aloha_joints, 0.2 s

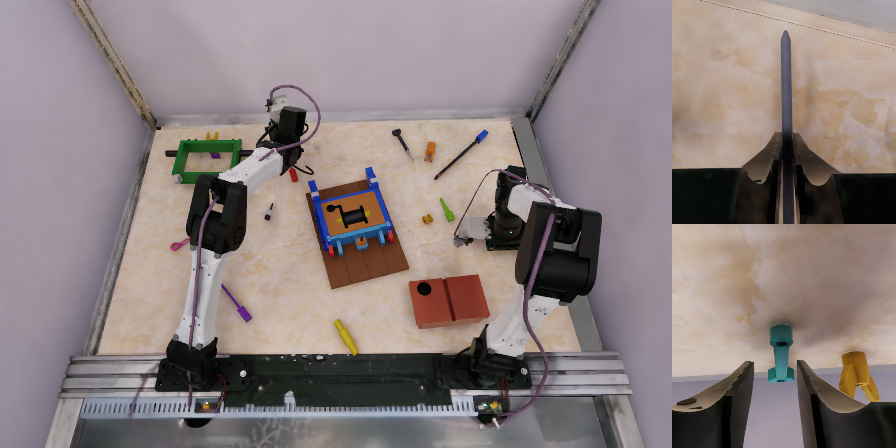R joints -12 103 60 -42 15 -101, 306 -452 20, 3 -27 -96, 100 -3 4, 32. L joints -20 141 112 -9 -31 -22, 617 157 48, 81 24 -53, 29 -96 0, 8. Camera -159 -17 945, 49 3 -87, 0 -100 -3
[-0.357, 2.457, 1.956, -0.158, -0.538, -0.379, 0.09, -0.217, 1.798, 1.050, -0.726, 0.268, -1.768, 0.37]

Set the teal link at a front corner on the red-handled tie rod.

[-0.357, 2.457, 1.956, -0.158, -0.538, -0.379, 0.00, -0.223, 1.814, 1.042, -0.682, 0.267, -1.770, 0.37]
